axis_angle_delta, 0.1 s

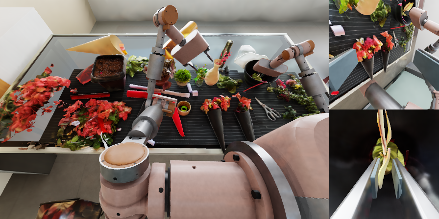R 666 -305 103, 43 -25 -87, -50 -87 0, 16. L 537 142 301, -1 -72 -69, -2 -69 72, 78. Camera 8 320 757, 50 2 -87, 2 -100 -1

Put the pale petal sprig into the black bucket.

right position: 0.0 0.0 -0.2; rotation: 0.91 0.38 0.19 0.1; gripper: 2.8
left position: 0.0 0.0 0.0; rotation: 0.32 -0.76 -0.57 0.1
